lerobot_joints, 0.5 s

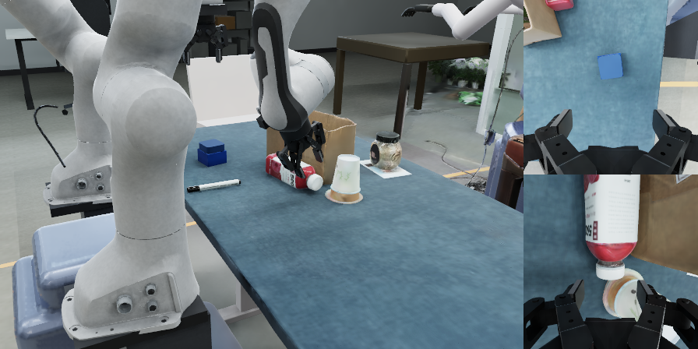R joints 2 16 20 -139 -94 171 -33, 458 2 87, 44 9 -89, 88 16 45, 57. L joints 8 -39 12 -154 8 116 58, 319 370 297, 0 0 -100, -100 -1 0, 85. Camera -143 -932 518, 41 83 -38, 90 -44 1
{"right_j1.pos": 1.8, "right_j2.pos": 16.1, "right_j3.pos": 20.1, "right_j4.pos": -138.9, "right_j5.pos": -94.4, "right_j6.pos": 170.6, "right_j7.pos": -33.5, "right_grip.pos": 67, "left_j1.pos": 8.1, "left_j2.pos": -38.6, "left_j3.pos": 11.9, "left_j4.pos": -154.1, "left_j5.pos": 8.0, "left_j6.pos": 115.9, "left_j7.pos": 58.3, "left_grip.pos": 100}

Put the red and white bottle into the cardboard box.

{"right_j1.pos": 2.7, "right_j2.pos": 24.5, "right_j3.pos": 19.3, "right_j4.pos": -132.7, "right_j5.pos": -100.2, "right_j6.pos": 168.5, "right_j7.pos": -29.0, "right_grip.pos": 67, "left_j1.pos": 8.1, "left_j2.pos": -38.6, "left_j3.pos": 11.9, "left_j4.pos": -154.1, "left_j5.pos": 8.0, "left_j6.pos": 115.9, "left_j7.pos": 58.3, "left_grip.pos": 100}
